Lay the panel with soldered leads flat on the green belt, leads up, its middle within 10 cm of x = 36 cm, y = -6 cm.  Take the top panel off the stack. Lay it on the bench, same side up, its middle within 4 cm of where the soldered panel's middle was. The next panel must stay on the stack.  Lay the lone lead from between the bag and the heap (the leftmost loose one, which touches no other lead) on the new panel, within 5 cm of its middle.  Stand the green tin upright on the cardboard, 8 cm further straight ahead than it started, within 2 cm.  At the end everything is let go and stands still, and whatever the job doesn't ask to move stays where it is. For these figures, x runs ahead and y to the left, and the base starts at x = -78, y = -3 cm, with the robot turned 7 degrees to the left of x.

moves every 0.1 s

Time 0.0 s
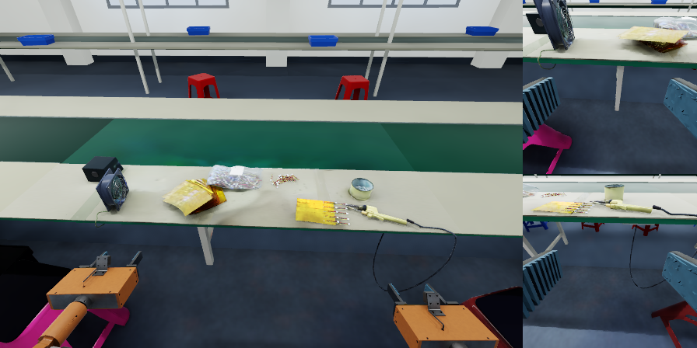C538 R591660336500537593600501500089e603641189 L396655359499534594600500501088e396652214 E500537

R500500500500500500460 L510499500499502505460
R502504498499500500460 L520500498498503511460
R502504498499500500460 L538498499497506519460
R501502499499501500461 L550497499495508525468
R501502499499501500474 L557496499495509527480
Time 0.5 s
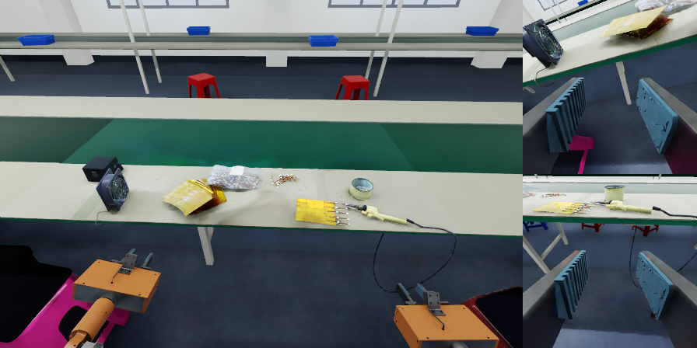C538 R591660336500537593600500500037e603641190 L412654359495539592594534491040e406654218 E500537

R501502499500500500486 L558496499495509529492
R501501499500500500495 L561496499495510529500
R500501500 L561495499495510529500
L560496499495510529500
L561495499495510529500
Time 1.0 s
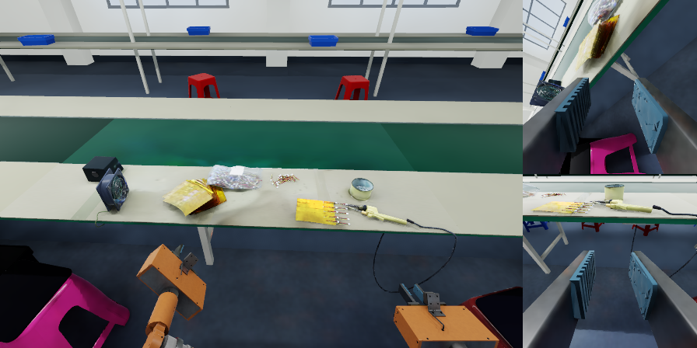C538 R591660336500537593600501500029e603641189 L444652358488542590557577471035e423654227 E500537

L559495500495510529500
L558495500495510528500
L548496500496508523500
L539497500497506519500
L527499499497504514500
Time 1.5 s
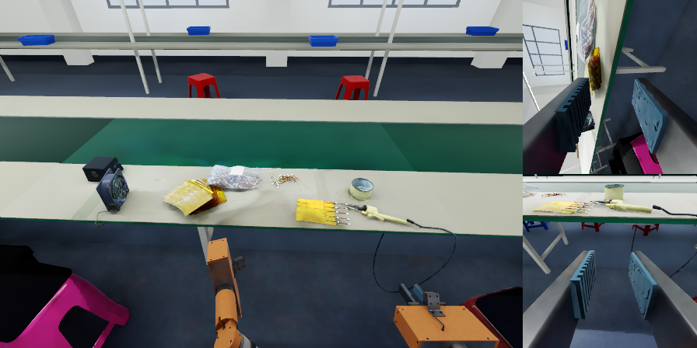C538 R591660336500537593600501500029e603641189 L469650358483542589514591460035e437651236 E500537

L518499499498503509500
L508500499499501504500
L502501499
L499502499
L499502499
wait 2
R503501498499500500500e503499499
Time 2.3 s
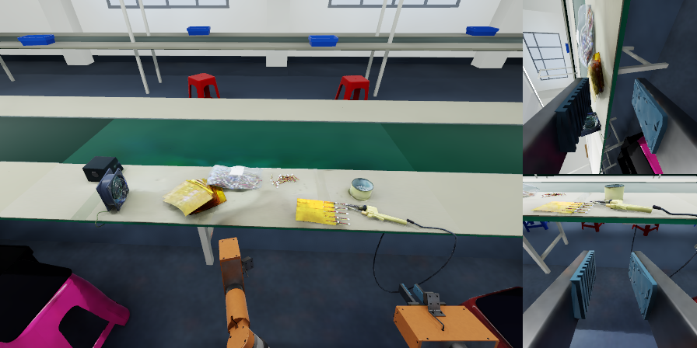C538 R591660336500537593600501500029e603641189 L473649358482541589508591460035e440650238 E500537

R511505494497500499500e511495496
R522509488495501499500e521490493
R533512482493501499500e532484489
R543514478491501498500e541477487
R551512474490501497500e549470487
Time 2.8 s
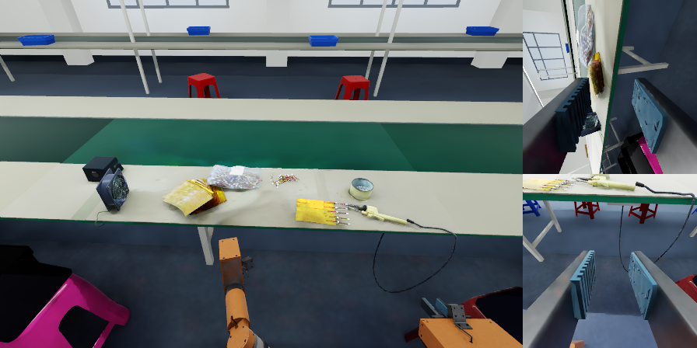C538 R607666327502549587600499498029e619632185 L473649358482541589508591459035e440650238 E500537

R555508472489501497500e556462488
R558503472487501496500e561454492
R558497473487501496500e564447498
R556489477487500496500e564439504
R550483481486499496500e563433513
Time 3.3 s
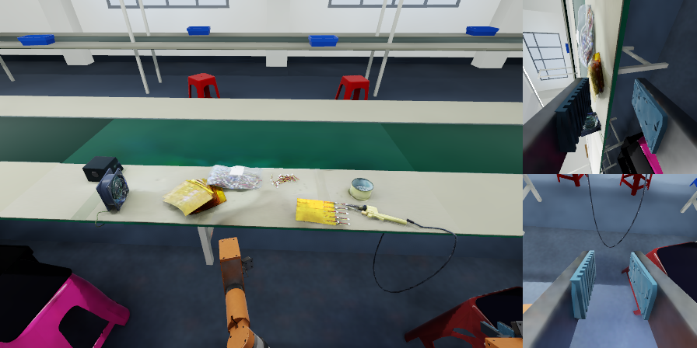C538 R636665313507568573600493497029e650606184 L473649358482541589508591459035e440650238 E500537

R542478488486498496500e561429524
R531475494486497496500e556426535
R519473500485496496500e550426546
R506474505485495497500e542429557
R493476509485494498500e533433565
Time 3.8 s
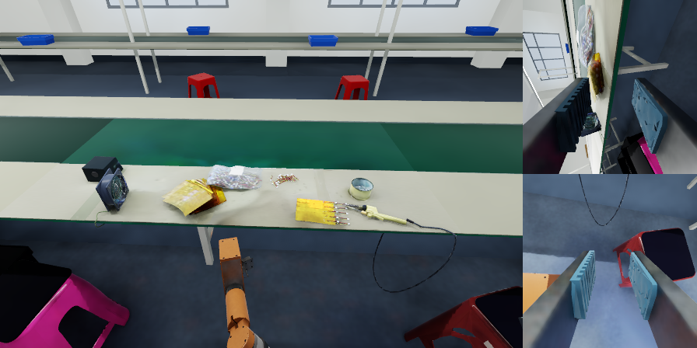C538 R647652312507585552599489505029e675569206 L473649358482541589508591459035e440650238 E500537

R481481509485493498500e524440572
R471485509485492498500e515448577
R462491506484492499500e506457580
R455497501484491500500e498467580
R452498498485491500500e492474577
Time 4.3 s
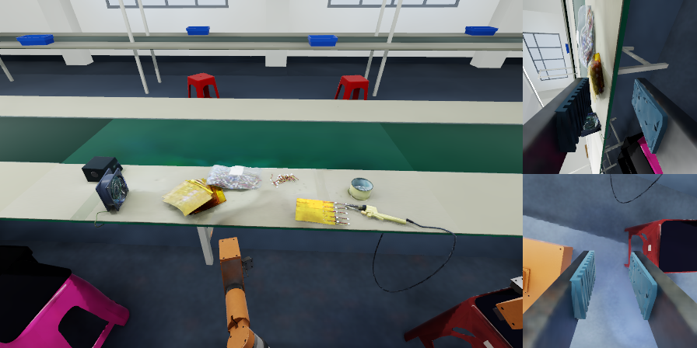C538 R629647314502596527597492521029e681546245 L473649358482541589508591459035e440650238 E500537

R453499495486492500500e487483571
R454501491487492500500e483490565
R457503488488493500500e482495557
R463503488490494500500e482499547
R470502489492495500500e484501537
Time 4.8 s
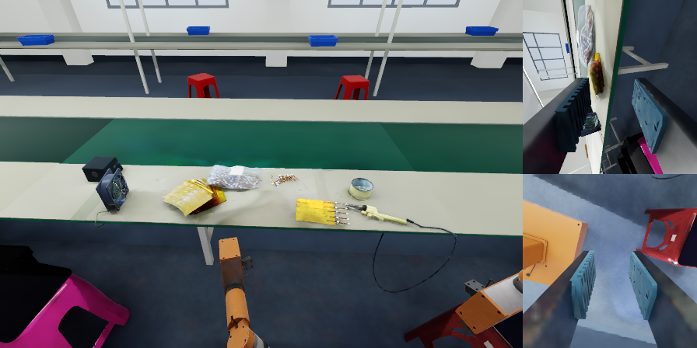C538 R609647309501600506595497533029e673541275 L473649358482541589508591459035e440650238 E500537

R479501491494497501500e489501524
R487501494496498501500e493501514
R495500498e497501506
hold
hold
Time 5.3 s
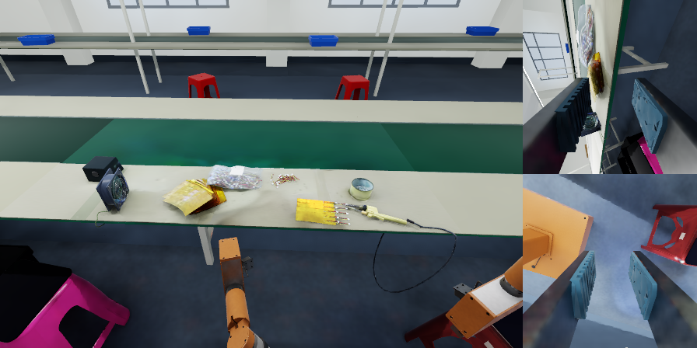C538 R603647306500600500593500536029e670542282 L473649358482541589508591459035e440650238 E500537

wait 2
B503496505
B507493509
B510489513
B512487514
B513486517
B513486517
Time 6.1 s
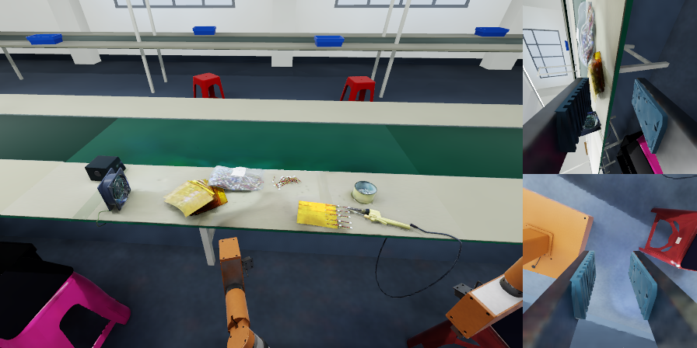C538 R610646302500600500593500536029e677540277 L480648353481541589508591459035e447649233 E500537

B513486517
B513486517
B513486517
B513486518
B512485518
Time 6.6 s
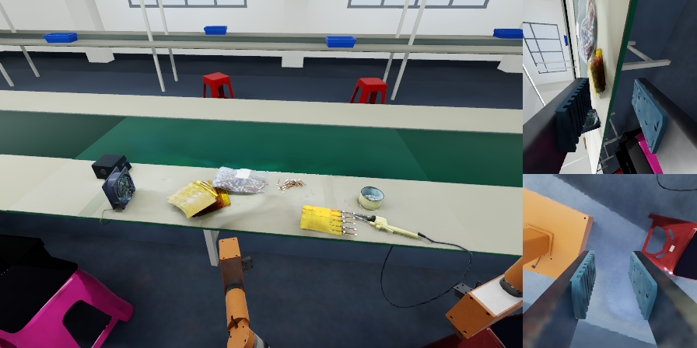C538 R605647306500600500593500536029e672541282 L474649358481541589508591459035e442650237 E500537

B512485518
B512485518
B513486517
B513486517
B513486517
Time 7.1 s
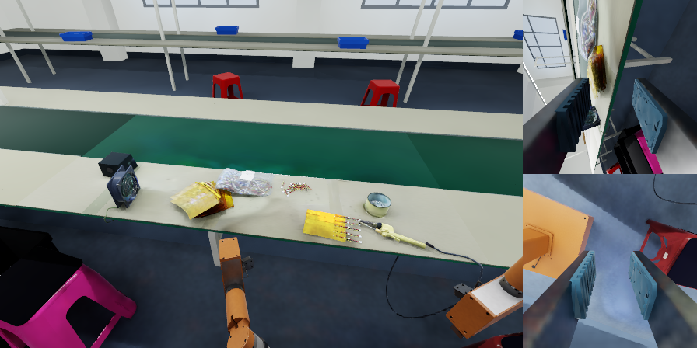C538 R605650306500600500593500537029e672544282 L474651356480541589508591460035e442652235 E500537

B513486517
B513486518
B513486518
B513486517
B512486517
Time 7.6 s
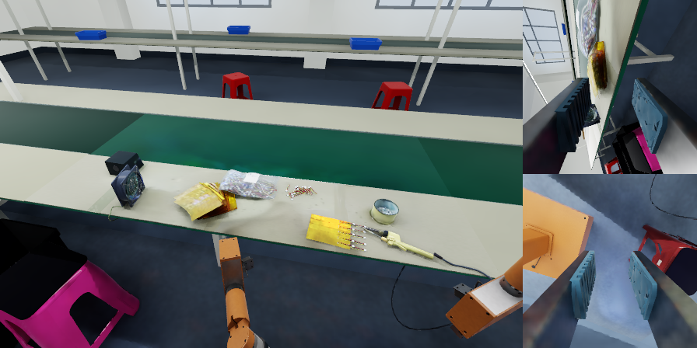C538 R608649304500600500593500536029e675543279 L478650356482541589508591459035e445651236 E500537

B512486517
B512486517
B513486517
B513485518
B513485518
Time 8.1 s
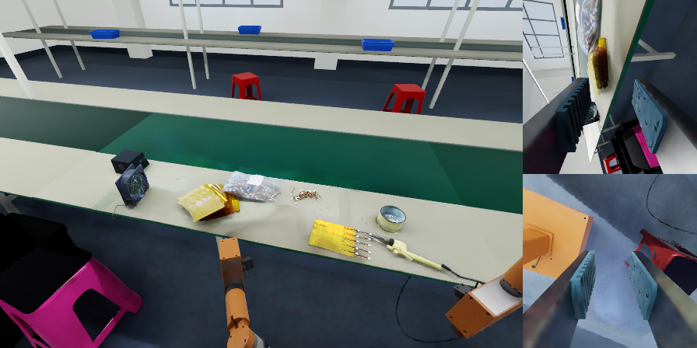C538 R607647308500600500593500537029e674541284 L476648358481541589508591460035e444650238 E500537

B513485518
B512486517
B512486517
B512486517
B513486517
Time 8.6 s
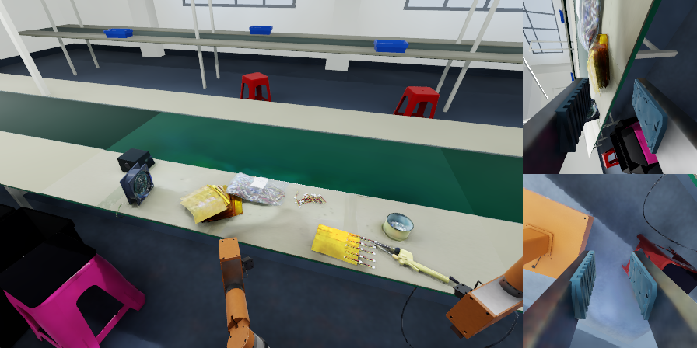C538 R605649305500600500593500536029e672544280 L475651356481541589508591459035e442652236 E500537

B513486518
B513486518
B513486518
B512486517
B512486517
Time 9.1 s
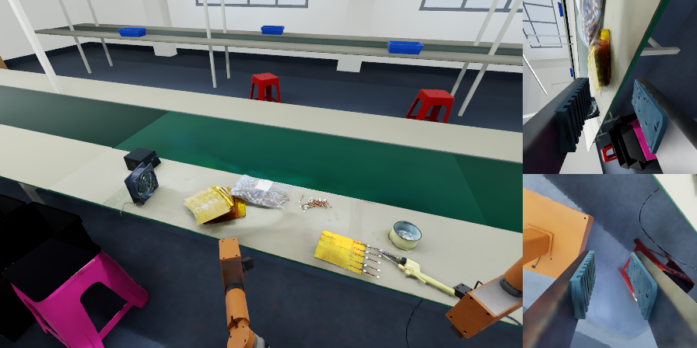C537 R607647307500600500593500537029e674541283 L476648358481541589508591460035e445649237 E500537

B512485517
B512485517
B513485517
B513486518
B513486518
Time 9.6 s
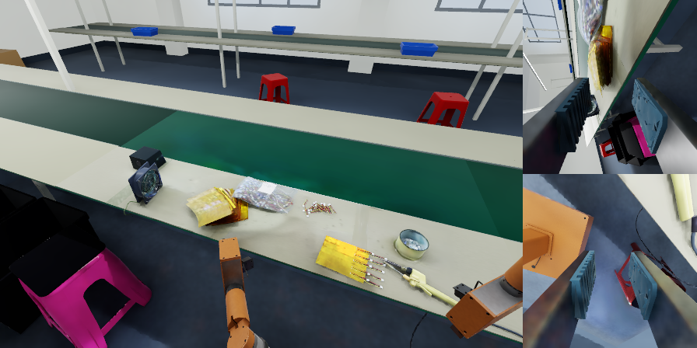C537 R607645306500600500593500536029e674539281 L476647357481541589508591459035e444648237 E500537

B512486518
B512486518
B512486517
B512486517
B513486517
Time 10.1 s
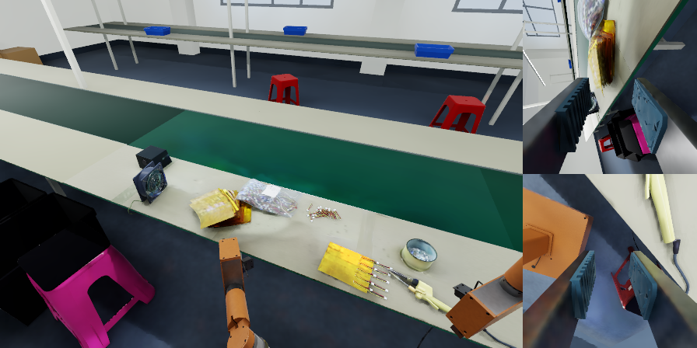C537 R607646307500600500593500537029e674540283 L476648358481541589508591460035e444649237 E500537

B513486517
B513485518
B512485518
B512485518
B512486517
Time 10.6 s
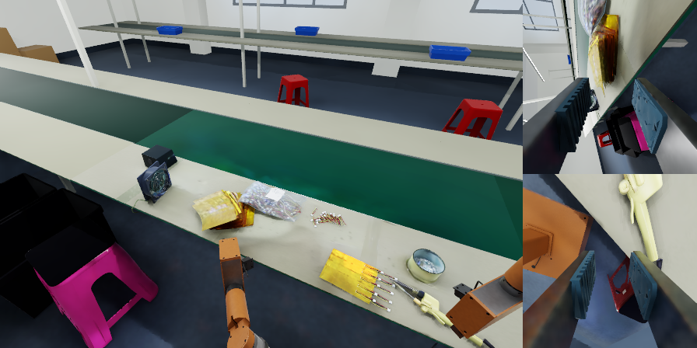C538 R608648306500600500593500537029e675542282 L477649357481541589508591460035e445650236 E500537

B512486517
B513486517
B513486517
B513486517
B512486517
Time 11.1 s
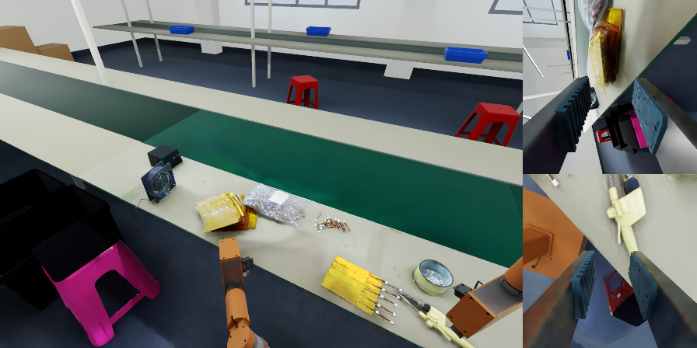C538 R609643303500600500593500536029e676538278 L479645354482541589508591459035e446646234 E500537

B512486518
B512486518
B512485518
B512485518
B512485517
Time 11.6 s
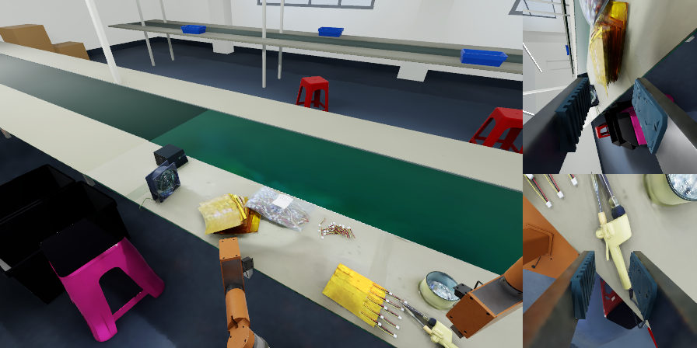C537 R610648309500600500592500538029e678542285 L479649357479541589509591460035e449651236 E500537

B512486517
B513486517
B513486517
B512486517
B512486517
